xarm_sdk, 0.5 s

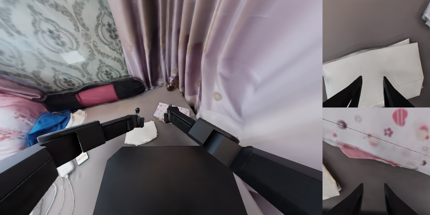R 505 -37 81, -4 5 -100, 0 -100 -5, 32. L 488 197 82, 18 -5 -98, 0 -100 6, 33. Base. Camera 221 24 757, 53 1 -85, -1 -100 -1
right.set_servo_cartesian([504.9, -37.0, 80.8, -176.9, 2.1, 0.3])
right.set_gripper_position(274)
left.set_servo_cartesian([487.8, 197.2, 82.0, 176.8, -10.5, 0.7])
left.set_gripper_position(280)
base.move(0.0, 0.0, 0.0)

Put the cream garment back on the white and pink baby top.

right.set_servo_cartesian([505.1, -37.1, 81.0, -176.9, 2.1, 0.2])
right.set_gripper_position(291)
left.set_servo_cartesian([487.8, 197.3, 81.9, 176.8, -10.4, 0.7])
left.set_gripper_position(292)
base.move(-8.5, 8.2, 2.9)
